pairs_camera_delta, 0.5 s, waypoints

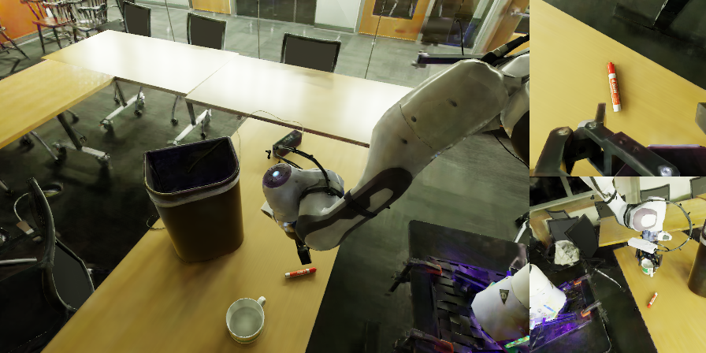R 124 214 880, 29 63 72, 7 74 -67, 88. Camera 1038, -1 -71 -71

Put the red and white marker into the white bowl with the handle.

position x=-32 y=+89 z=+150 rotation rx=-2.6 ry=-5.7 rz=-6.5
